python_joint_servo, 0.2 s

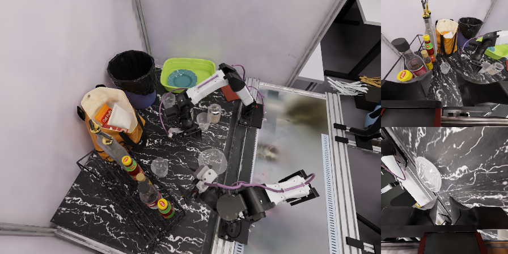R joints 37 123 97 -66 -37 -11, 239 -5 79, -37 47 -80, 61 -52 -59, 32. L joints 33 32 54 -31 58 8, 213 281 344, 91 -41 -9, -41 -91 1, 69. Camera 142 451 972, 15 -49 -86, -96 -28 0
right.servo_j([0.642, 2.147, 1.699, -1.148, -0.645, -0.185])
right.gripper.move(0.032)
left.servo_j([0.583, 0.560, 0.937, -0.547, 1.006, 0.137])
left.gripper.move(0.069)

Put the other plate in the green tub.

right.servo_j([0.655, 2.171, 1.659, -1.189, -0.687, -0.170])
left.gripper.move(0.070)
